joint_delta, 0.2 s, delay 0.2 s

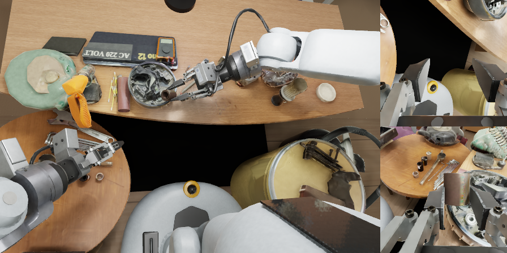R joints 19 62 -90 81 57 19 -37, 393 123 117, -23 84 -49, 94 31 11, 30. L joints 76 24 21 -129 -132 -8 14, 251 270 102, 44 -50 -75, 27 -72 64, 54. Camera 149 201 705, 25 -21 -95, -5 -98 20

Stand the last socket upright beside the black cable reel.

R483513514467520528473488 L476495437448481505442501
